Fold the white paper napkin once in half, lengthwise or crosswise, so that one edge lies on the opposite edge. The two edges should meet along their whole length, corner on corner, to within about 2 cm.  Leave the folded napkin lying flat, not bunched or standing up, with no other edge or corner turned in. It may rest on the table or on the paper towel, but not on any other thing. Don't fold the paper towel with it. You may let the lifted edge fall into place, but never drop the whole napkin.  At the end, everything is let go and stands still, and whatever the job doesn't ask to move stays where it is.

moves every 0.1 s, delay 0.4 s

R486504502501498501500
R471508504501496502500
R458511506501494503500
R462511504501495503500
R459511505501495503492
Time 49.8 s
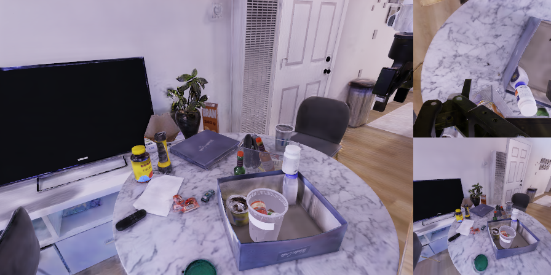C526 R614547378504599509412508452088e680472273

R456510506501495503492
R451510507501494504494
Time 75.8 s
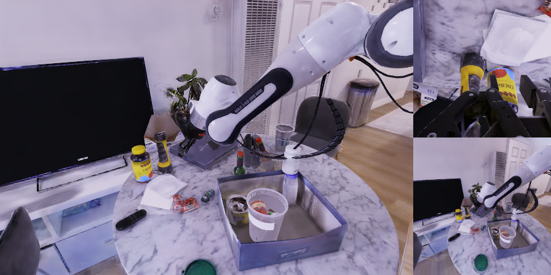C526 R475605430454585525457504410033e593504360

R498501501
R498501501
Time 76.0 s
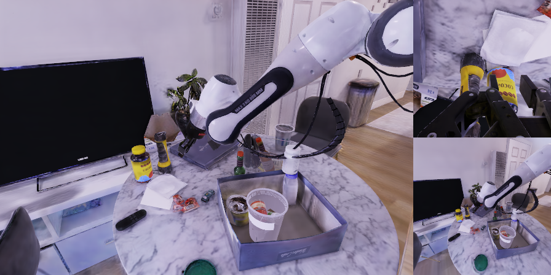C526 R475605430454585525457504410033e594503360

R498501501
R498501501
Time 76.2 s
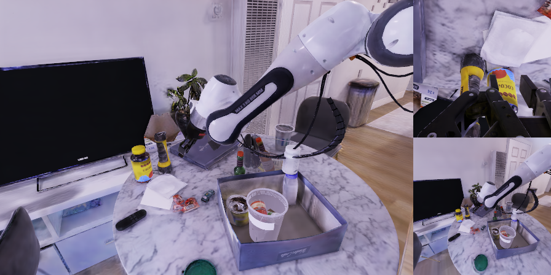C526 R475605430455585525457504410033e594503360

R498501501
R498501501
R498501501
R498501501
R498501501
R498501501
R498500501
R498500502
R498499502
R498499501
hold
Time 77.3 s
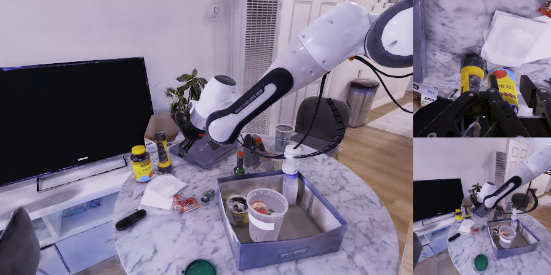C526 R475606430455585525457504410033e593504360

done
